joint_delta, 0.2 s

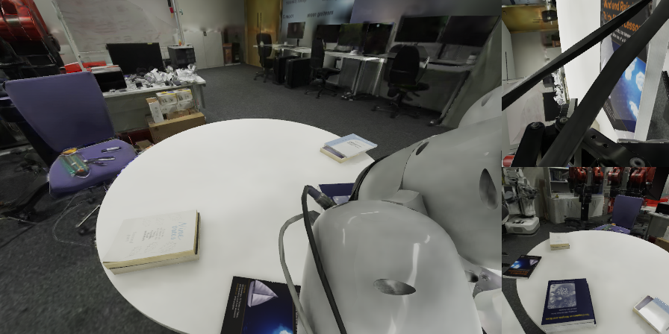R joints 39 73 51 -103 -93 56 85, 267 396 48, 77 -59 -24, -14 22 -97, 87. Camera 228 464 562, 63 -50 -60, -64 -77 -3

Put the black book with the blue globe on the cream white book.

R513516489520499493476501
